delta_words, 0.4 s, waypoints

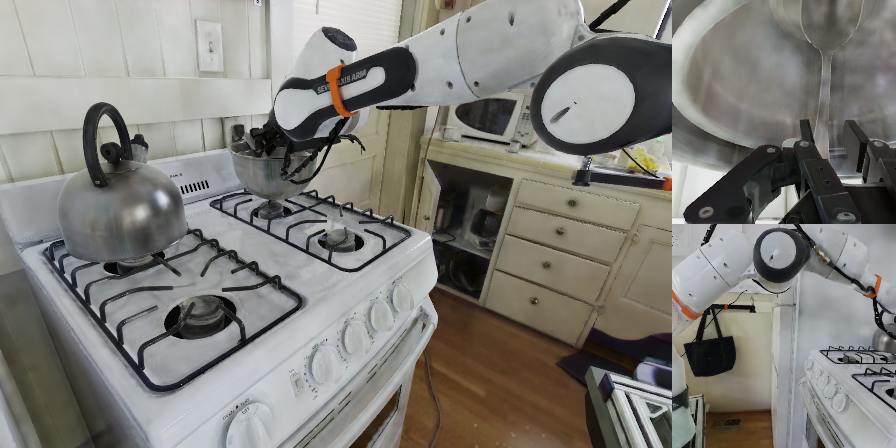R -169 205 841, -51 71 49, -68 1 -73, 28. Camera 330, 2 42 91, 100 -4 0

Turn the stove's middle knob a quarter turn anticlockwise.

R right 68 up 73 near 72 tipaway 3 ccw 4 tipright 5 open 27
